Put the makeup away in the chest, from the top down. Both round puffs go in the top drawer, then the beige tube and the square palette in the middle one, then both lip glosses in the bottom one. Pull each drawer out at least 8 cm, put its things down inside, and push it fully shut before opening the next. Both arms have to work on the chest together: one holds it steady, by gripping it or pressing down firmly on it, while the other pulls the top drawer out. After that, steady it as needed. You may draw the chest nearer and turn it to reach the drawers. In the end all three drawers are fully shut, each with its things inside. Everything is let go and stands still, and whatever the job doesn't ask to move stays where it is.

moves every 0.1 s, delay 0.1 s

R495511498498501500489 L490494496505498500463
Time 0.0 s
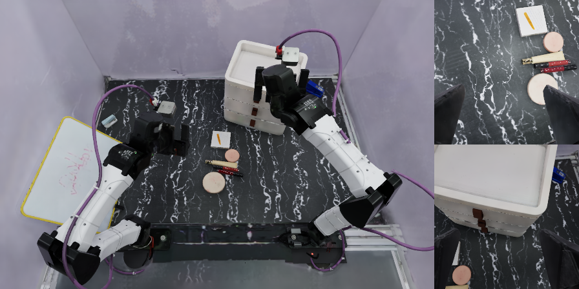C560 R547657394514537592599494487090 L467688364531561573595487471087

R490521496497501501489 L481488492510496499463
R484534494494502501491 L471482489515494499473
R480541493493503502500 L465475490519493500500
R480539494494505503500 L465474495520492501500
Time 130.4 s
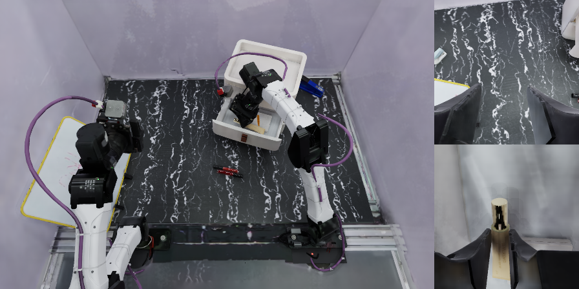C560 R524717399459591505535511593019 L439664361513531594599500487054

R500501498
hold
hold
hold
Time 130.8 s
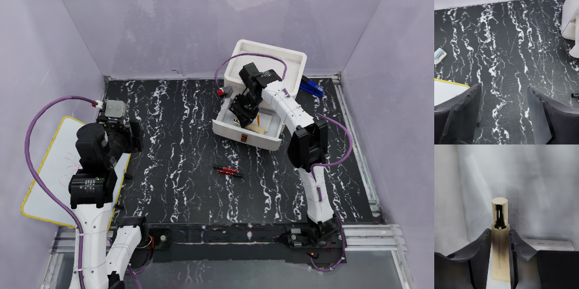C560 R524717399459591504535511593019 L439664361513531594599500487054

hold
R501499499500500500514
R501499499500500500511
R501499500500500500509
R500495502
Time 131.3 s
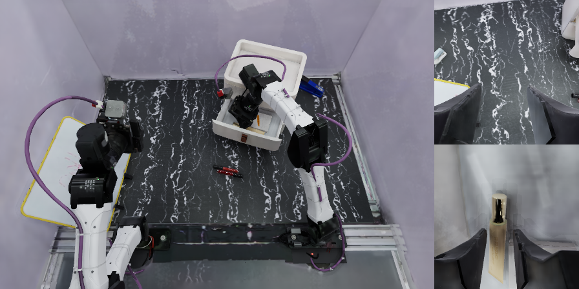C560 R524719398459591502535513593030 L439664361513531594599500487054

R500493502
R500493502
R500484503503502501500
R500475503504505502500
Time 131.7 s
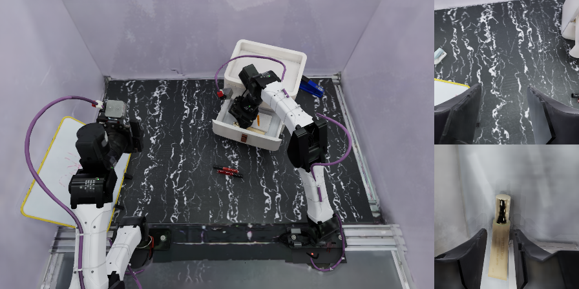C560 R524719398459591502535513593030 L439664361513531594599500487054

R501465504506509503500
R502457504507513504500
R503447503510518505500
R504436504514522507500
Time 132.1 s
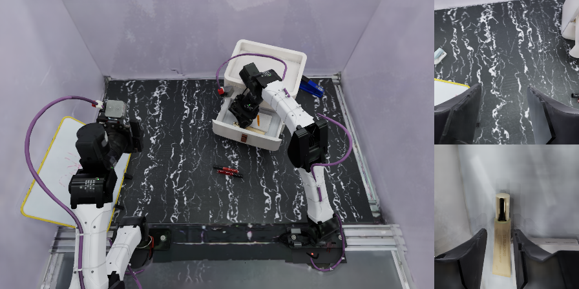C560 R524713398458590507545514588030 L439664361513531594599500487054

R504434502517525507500
R504440500517527507500
R501453496517529507500
R498463494517529506500
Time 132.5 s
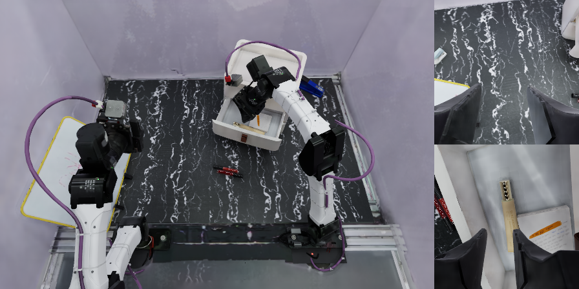C560 R527700395457586527564508576030 L439664361513531594599500487054

R493470489517530506500
R489469489519529506500
R490471489521530506540
R492472490522531506540
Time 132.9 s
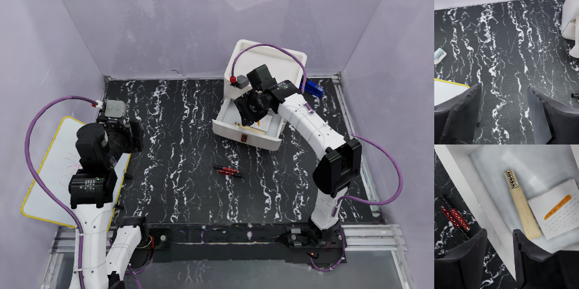C560 R525697388463583541578504562040 L439664361513531594599500487054

R494474490523532505540
R495475490523533505516
R497478491523533505512
R500480491523534504500
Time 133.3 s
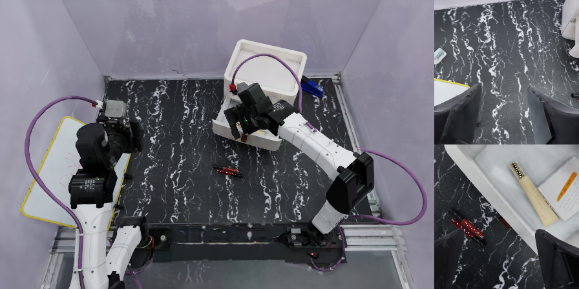C560 R521696379477575561592496540084 L439664361513531594599500487054

R503486492523534504500
R504490493524535504500
R508499497525535504500
R510504500526534505500
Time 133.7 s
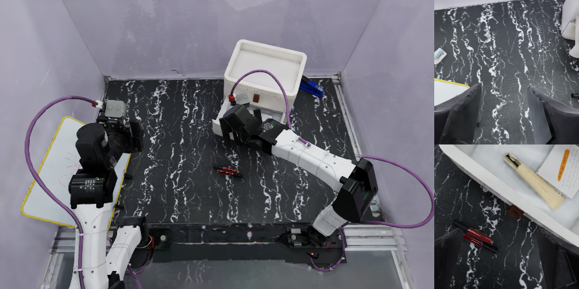C560 R520700373495566575598491515084 L439664361513531594599500487054

R513511507527534505500
R514516512527533505500
R514521517527532504500
R514528519527531502500
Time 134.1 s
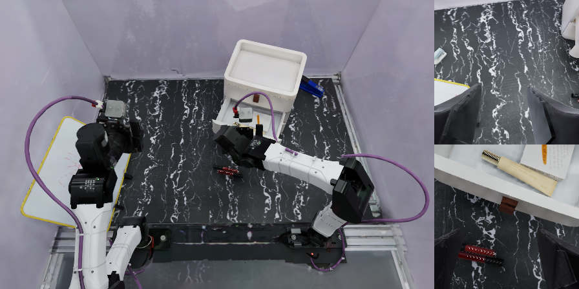C560 R523709374516553583599491487084 L439664361513531594599500487054

R511517516523523501500
R511506520521517501500
R512495525519513501500
R516490536517510501500
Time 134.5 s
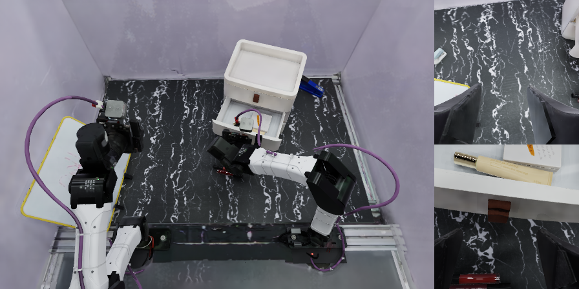C560 R525716379526543586596495473084 L439664361513531594599500487054

R520491544514508499500
R520492537511506497500
R518490538510504496500
R515491539509502496500
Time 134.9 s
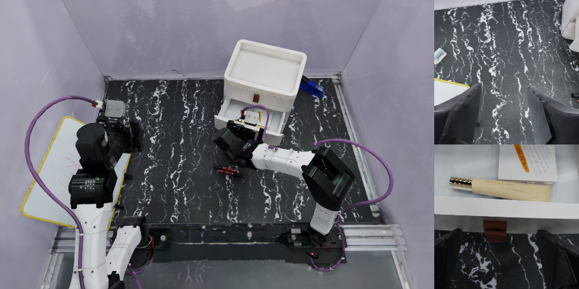C560 R530716390530538588595498468084 L439664361513531594599500487054

R514493536507502496500
R515494539507502497500
R513493537506501497500
R511491536506501498500
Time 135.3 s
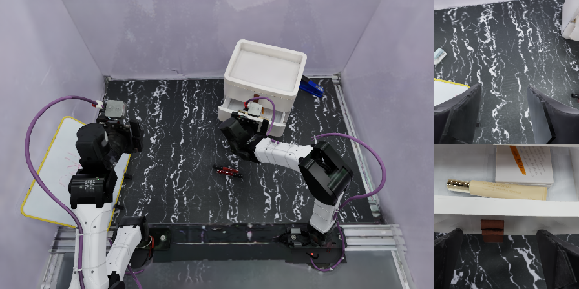C560 R534717399532535588594496467084 L439664361513531594599500487054

R507489527506501499500
R504486525507501499500
R500483523507500500500
R501482524507501501500
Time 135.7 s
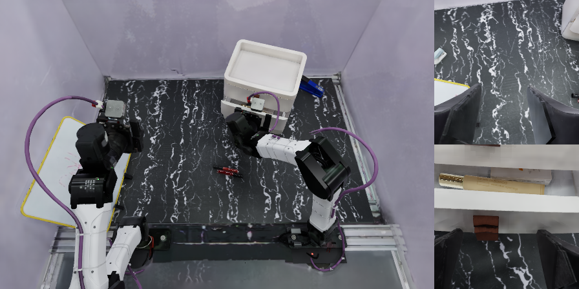C560 R537718406532535588595494468084 L439664361513531594599500487054

R502483523507501501500
R502483521507502501500
R501483518507502501500
R501483518507502501500
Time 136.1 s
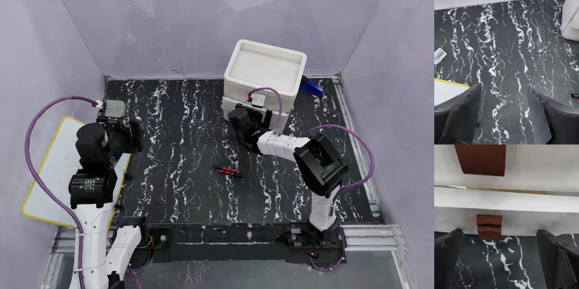C560 R538718410531534588595494469084 L439664361513531594599500487054

R501483517507502501500
R502483517507502501500
R501484514507502501500
R500484511507502501500
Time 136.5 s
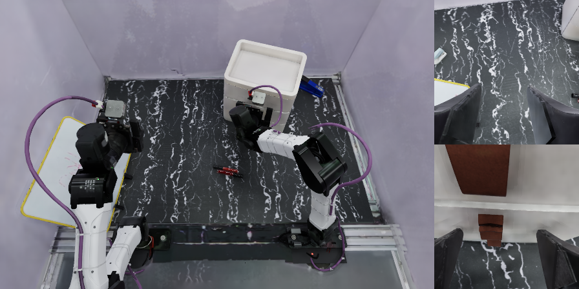C560 R539718412531534589595494469084 L439664361513531594599500487054

R499484509506502501500
R499484508506502501500
R499485508506503501500
R500485508506503501500
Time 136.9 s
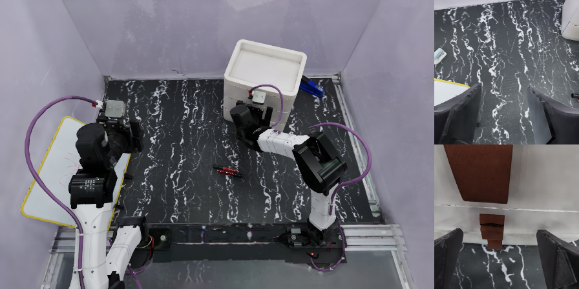C560 R538718413531533589595495469084 L439664361513531594599500487054

R500485507506503501500
R500486507506502501500
R500486506505502501500
R496489496505502501500
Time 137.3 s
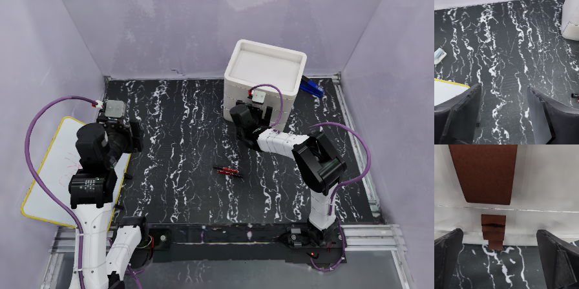C560 R539718413531533589595494469084 L439664361513531594599500487054

R492493485505502501500
R488502473504502501470
R486513462503502501470
R491518462500501500478
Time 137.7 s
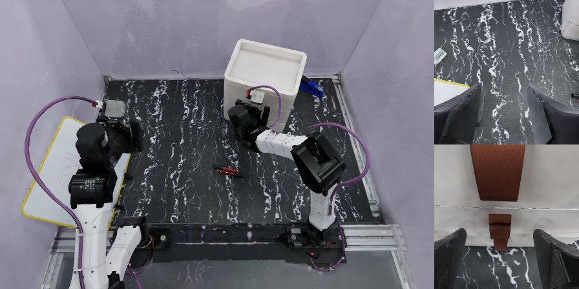C560 R535717410532529590595497468055 L439664361513531594599500487054

R497526467
R501528474501503501500
R504533484501503501500
R505539491
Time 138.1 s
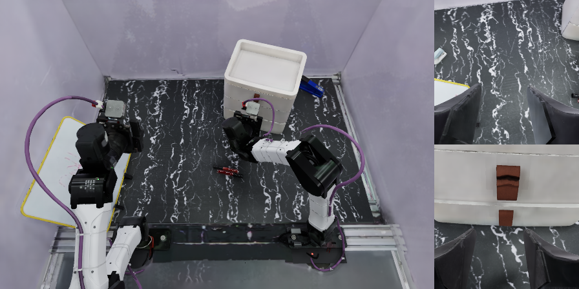C560 R533723405532527591595499467054 L439664361513531594599500487054

R507537501
R511531505497501498500
R512522507497501498500
R512516506497500498500
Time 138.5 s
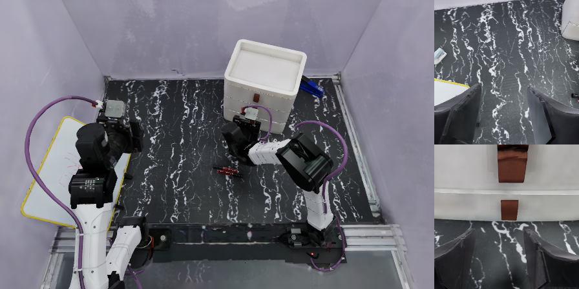C560 R534730407533527590594499466054 L439664361513531594599500487054

R508513506497499498500
R503510504497498499500
R502508505497498499500
R502507505497498499500
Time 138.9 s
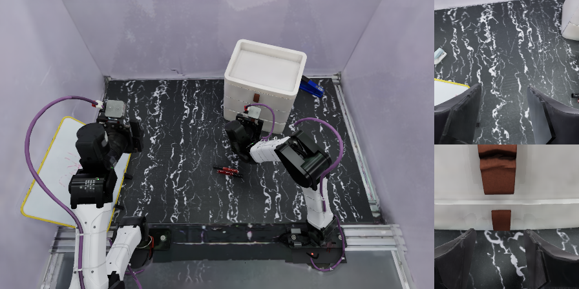C560 R536731410534527590594499465054 L439664361513531594599500487054

R502508503497498499500
R502509502496498498500
R502509502496498498500
R501508501496498498500
